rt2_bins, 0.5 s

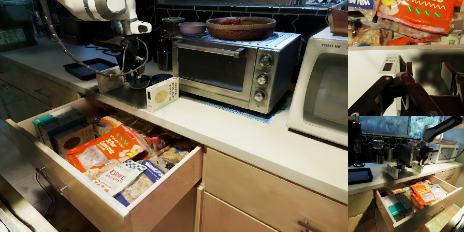R 591 28 372, 2 -2 -100, 7 100 -2, 46. Camera 31 -589 673, 69 53 -49, 60 -80 -3

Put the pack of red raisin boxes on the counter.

0 106 164 103 127 121 122 123
